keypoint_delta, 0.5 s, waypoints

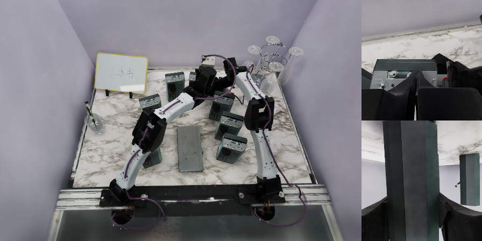R 121 848 695, -69 72 12, -19 -2 -98, 59. L 118 754 694, 13 26 96, 99 1 -13, 3. Camera 940, 1 87 50, 100 -1 0

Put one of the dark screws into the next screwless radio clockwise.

R500500500498500488502500512 L500494501512500500490499503
